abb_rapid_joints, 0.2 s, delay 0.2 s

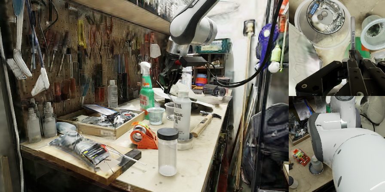R joints -17 10 -6 -120 3 149 -6, 598 -255 137, 28 -11 -95, 34 94 -1, 6. Camera 313 492 264, 46 -87 -18, -88 -47 -2
MoveAbsJ [-17.0,9.7,-6.4,-119.9,2.9,149.0,-6.3], vmax, fine, tool0;
g_MoveTo 6.3;

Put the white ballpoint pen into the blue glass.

MoveAbsJ [-18.0,11.7,1.4,-118.1,14.7,151.2,-46.6], vmax, fine, tool0;
g_MoveTo 0.0;
